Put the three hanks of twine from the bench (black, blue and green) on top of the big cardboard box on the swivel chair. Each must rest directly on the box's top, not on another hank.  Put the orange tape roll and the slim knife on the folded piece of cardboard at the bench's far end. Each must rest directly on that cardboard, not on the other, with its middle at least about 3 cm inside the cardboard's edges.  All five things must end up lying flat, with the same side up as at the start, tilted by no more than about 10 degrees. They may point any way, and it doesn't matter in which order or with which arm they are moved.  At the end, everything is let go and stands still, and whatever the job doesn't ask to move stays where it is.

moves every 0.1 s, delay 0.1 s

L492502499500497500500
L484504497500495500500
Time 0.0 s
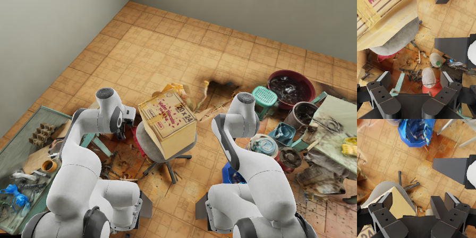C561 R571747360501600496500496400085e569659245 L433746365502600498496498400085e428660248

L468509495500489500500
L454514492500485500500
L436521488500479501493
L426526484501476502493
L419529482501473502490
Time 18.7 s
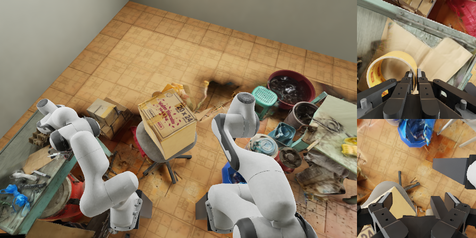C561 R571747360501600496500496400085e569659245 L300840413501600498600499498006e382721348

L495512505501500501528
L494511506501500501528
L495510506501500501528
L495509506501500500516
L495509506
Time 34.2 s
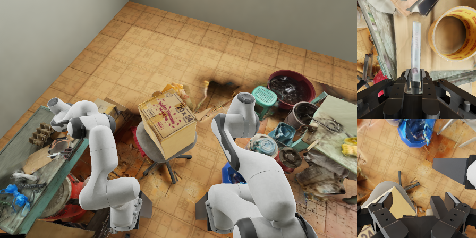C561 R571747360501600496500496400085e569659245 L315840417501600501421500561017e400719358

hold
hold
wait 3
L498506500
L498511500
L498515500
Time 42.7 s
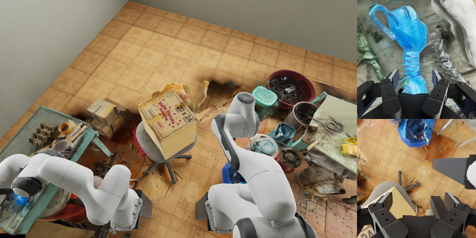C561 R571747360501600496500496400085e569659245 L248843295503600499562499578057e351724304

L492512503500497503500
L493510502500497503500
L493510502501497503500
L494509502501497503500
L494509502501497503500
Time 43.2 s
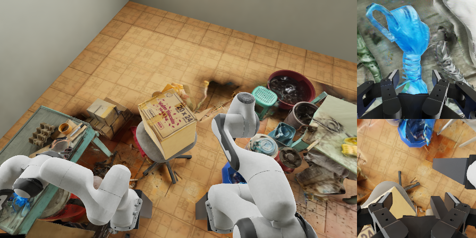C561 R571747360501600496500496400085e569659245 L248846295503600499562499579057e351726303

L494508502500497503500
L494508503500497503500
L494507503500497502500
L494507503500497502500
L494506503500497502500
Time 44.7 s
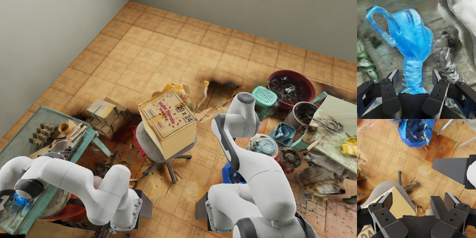C561 R571747360501600496500496400085e569659245 L246848296501600500559500580057e351729303

hold
hold
L502500501
L502500501
hold
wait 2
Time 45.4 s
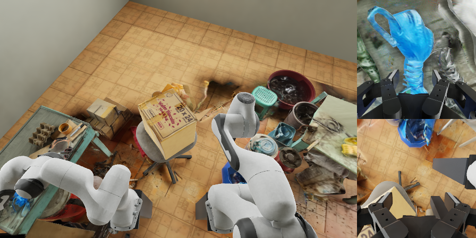C561 R571747360501600496500496400085e569659245 L246848296501600499559500580057e351729303

L502500499
L502500499
L502500499
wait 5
L500499500500501500460
L500499500500500500460
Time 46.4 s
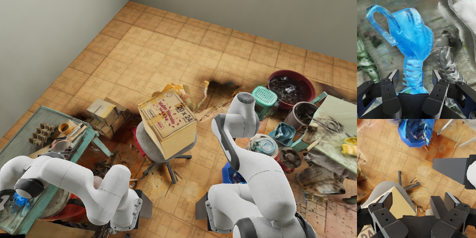C561 R571747360501600496500496400085e569659245 L246848296501600499560500580056e351729303

L500499500500500500460
L500499500500500500460
L501499501501500500465
L500499501501500500465
L500499501501500500465
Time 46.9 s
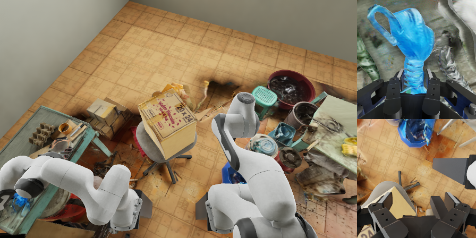C561 R571747360501600496500496400085e569659245 L246848296501600499560500580036e351728303

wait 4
L500490501
L500481501
L501463500
L502448500
L510431503
L518420504
L539422512498501497490
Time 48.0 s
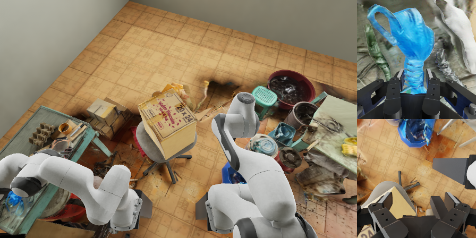C561 R571747360501600496500496400085e569659245 L244831297498600502560500580036e354716305

L558428518498502497490
L578443525497503496490
L590454528497504497490
L595460529496504497490
L596462528497504498490
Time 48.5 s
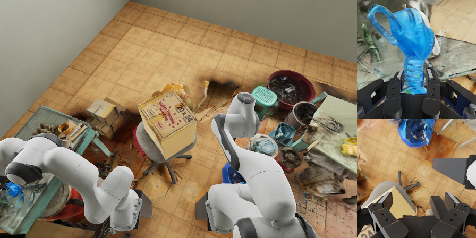C561 R571747360501600496500496400085e569659245 L264809308500600502562499578036e369689312

L593460526497504499490
L590458526497503500490
L587456526498502500490
L585455528498502500490
L583455529499502501490
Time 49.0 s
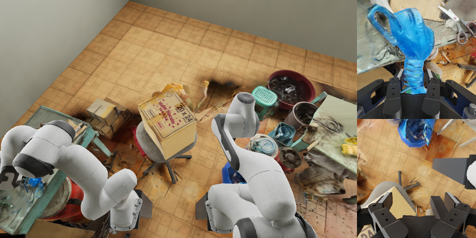C561 R571747360501600496500496400085e569659245 L297796321502600500567499575036e392667310

L581455529500502501490
L580455530501502502490
L579454530501502502490
L578454530502502502490
L578454530
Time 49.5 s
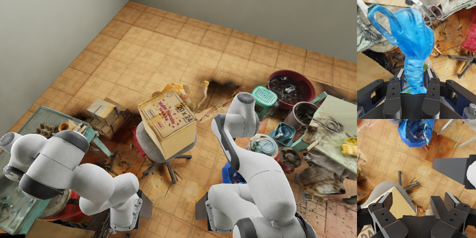C561 R571747360501600496500496400085e569659245 L328783335502600498570500571035e413654290

L577455529501501502490
L575457528500501503490
L573459528500501503490
L572462528499501504490
L571464528499501504490
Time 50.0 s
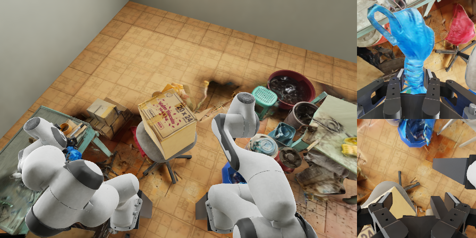C561 R571747360501600496500496400085e569659245 L360770349504600501573497568035e426653268

L571466528499501504490
L571468529499500503490
L573470531500500502490
L574472533
L574473535500499502490
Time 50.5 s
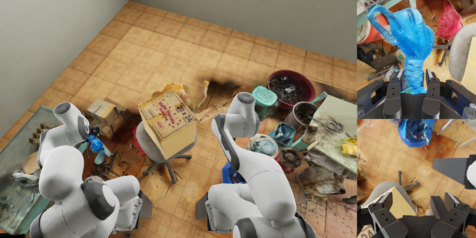C561 R571747360501600496500496400085e569659245 L391761362502600500577499564035e432655259

L575475535500499502490
L575476537499499502490
L575476539499499501490
L575477542499499501490
L575482545498499501490
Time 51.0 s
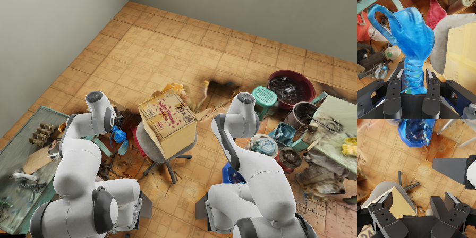C561 R571747360501600496500496400085e569659245 L423755373501600502580498561035e433655260

L576487548497499501490
L578492551496500500490
L580495554496500500490
L582497555496499500490
L583498557497499500490
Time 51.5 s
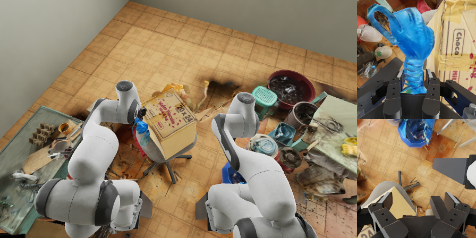C561 R571747360501600496500496400085e569659245 L453751386500600502582499557035e435653272

L585499557497499499490
L585499558497499499490
L584500558498499500490
L583501559498500501490
L574507556
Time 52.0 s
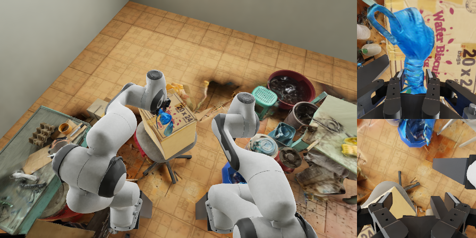C561 R571747360501600496500496400085e569659245 L486751400502600501584497555035e438653294

L567514553498499502490
L549522545498498502490
L534528538498498503490
L518527531499497503490
L509523527500497503490
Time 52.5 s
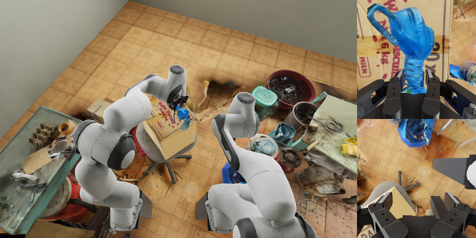C561 R571747360501600496500496400085e569659245 L506759409503600498585499552035e442658313

L504516524502497503490
L501510521502497503490
L500506520503497503490
L500505519503496502490
L500505519503496502490
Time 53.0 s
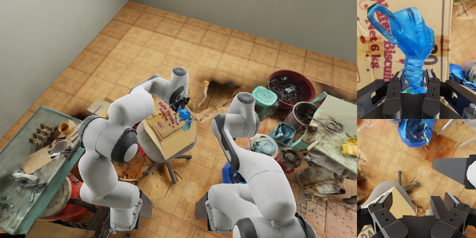C561 R571747360501600496500496400085e569659245 L507764411502600497585500552035e443660318

L499506519503496502490
L499506518502497503490
L498505518502497503490
L498504518502497503490
L498503518503497503490
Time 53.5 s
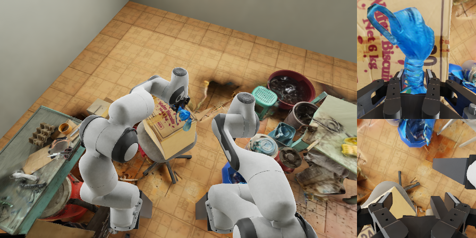C561 R571747360501600496500496400085e569659245 L507765411503600497585499552035e443661319

L498502518503497503490
L498502518503497503490
L499501516502497502490
L500501512
L501501507
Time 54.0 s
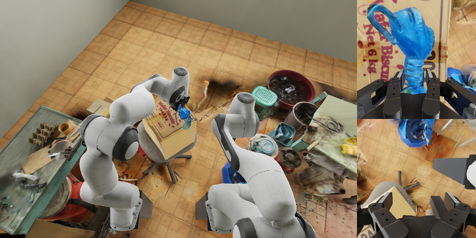C561 R571747360501600496500496400085e569659245 L507766415500600499584500554035e444661321

L500500503
hold
L499498497
L498498497
L498498497
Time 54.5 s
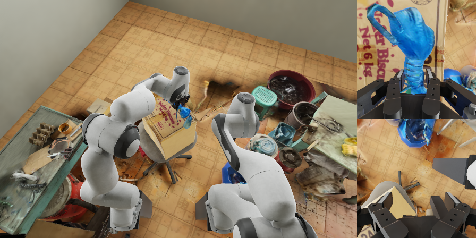C561 R571747360501600496500496400085e569659245 L507766416500600499584500555035e444662322

L497498497
L497498497
L498498498
L498497498
L498497498
L498497498
L498498499
L499498499
L499499499
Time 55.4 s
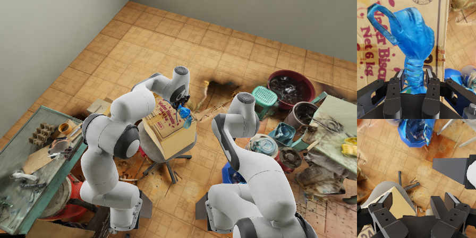C561 R571747360501600496500496400085e569659245 L507766416500600499584500555035e444662322

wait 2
L499501498
L499501498
L499507498
L499512499
L500515499
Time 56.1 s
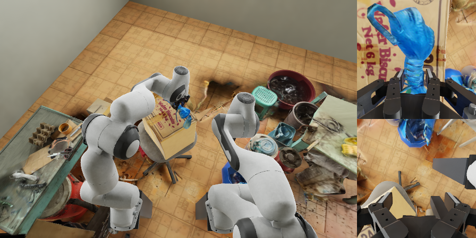C561 R571747360501600496500496400085e569659245 L507766415500600499584501555035e444662322

L501517501
L503515503
L504514504
L505512505
L506512506
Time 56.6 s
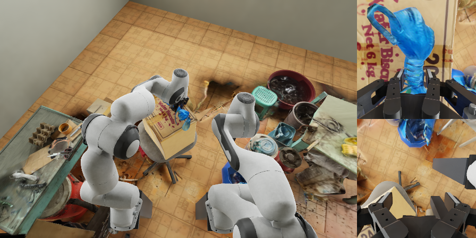C561 R571747360501600496500496400085e569659245 L505770414499600498584502555035e444662322

L506512507
L506512507
L506511507501500498527
L507510507501500498527
L507510507501500498527
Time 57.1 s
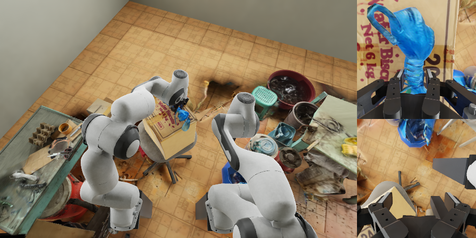C561 R571747360501600496500496400085e569659245 L505770413499600499584501555042e444662322

L507509507500500499520
L507509507500500499507
L506508506
L505506506
L504503505
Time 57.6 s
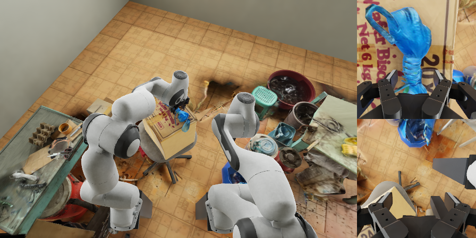C561 R571747360501600496500496400085e569659245 L506773414500600499584501554062e444663323

L503500505
L502498503
L500497501
L499498499
L498489498
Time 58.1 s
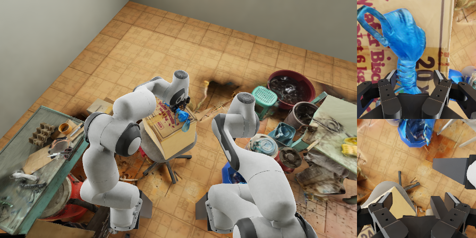C561 R571747360501600496500496400085e569659245 L507773416501600499584500555062e445664325

L498479497
L497459497
L495442495
L474436483500496500500
L453437471500493499500
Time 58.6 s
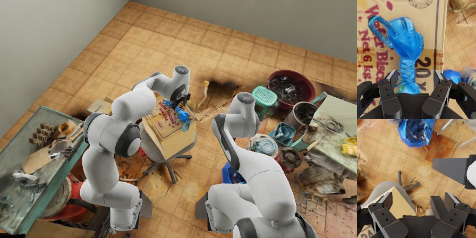C561 R571747360501600496500496400085e569659245 L506762418499600500583501556062e443662320

L429456457499490498500
L411475448499488498500
L401492441499487498500
L399501438499487498500
L403504438500487497500
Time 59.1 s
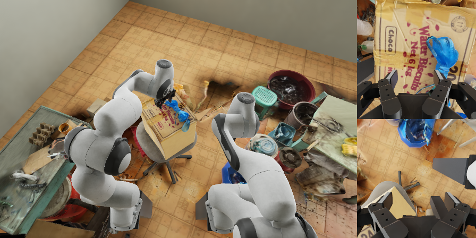C561 R571747360501600496500496400085e569659245 L477751407497600498573503568062e438654301

L407504439501487496500
L410505441502487496500
L412505442503487496500
L413508443503487496500
L415510443503487496500
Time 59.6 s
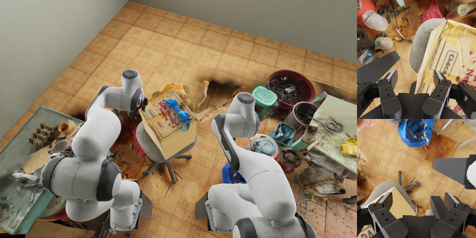C561 R571747360501600496500496400085e569659245 L441752391497600497559504580062e433652280

L415513445504488496500
L416515446504488497500
L415518447504488499500
L415520448503489500500
L417522449503489500500
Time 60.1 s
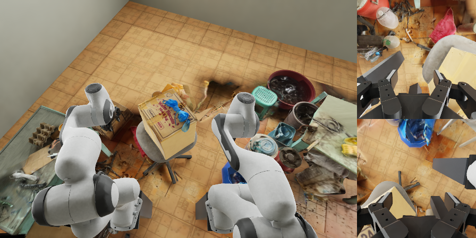C561 R571747360501600496500496400085e569659245 L407757374500600497543502590062e433653267

L418524450503490500500
L419526451503490500500
L420528452502490500500
L421531455502490500500
L421536458501490500500
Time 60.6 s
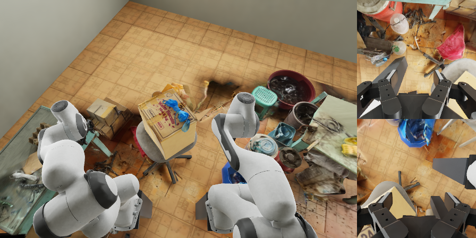C561 R571747360501600496500496400085e569659245 L373764357500600500528500596062e432653267

L420541460500491499500
L419544461499491499500
L417545463498491499500
L415546464498491500500
L416547466498491499500
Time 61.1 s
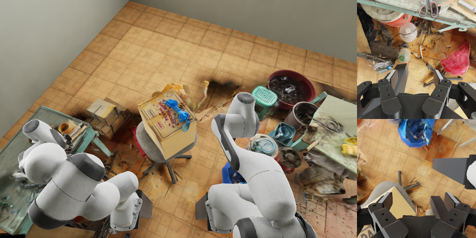C561 R571747360501600496500496400085e569659245 L342777342499600501514499599062e422653280

L417548467499491498500
L416548468499491498500
L415549467500490499500
L414549467500490499500
L414550466500490499500
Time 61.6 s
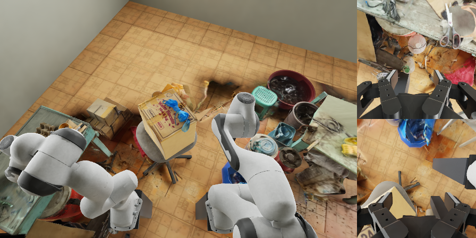C561 R571747360501600496500496400085e569659245 L312792328500600500500500600062e402659301

L414550466500490499500
L415551468501490499500
L424553473502491498500
L431553477503492498500
L447549485504494498500
